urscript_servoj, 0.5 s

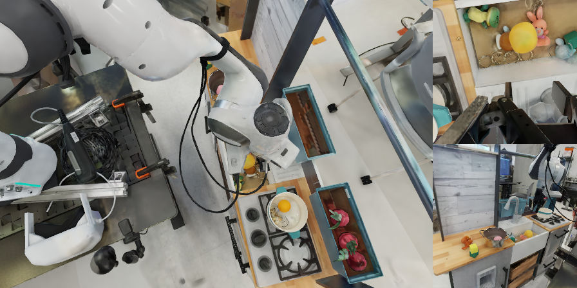R joints 8 54 -27 -95 46 146 -31, 659 -187 127, 12 2 -99, 25 97 5, 49. Camera 450 -341 883, 11 30 -95, 93 -35 0
servoj([0.1431, 0.9377, -0.4763, -1.6655, 0.7942, 2.5424, -0.5348])
rq_move(113)

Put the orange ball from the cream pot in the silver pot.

servoj([-0.0873, 0.9522, -0.3807, -1.5543, 0.8122, 2.4878, -0.8972])
rq_move(114)
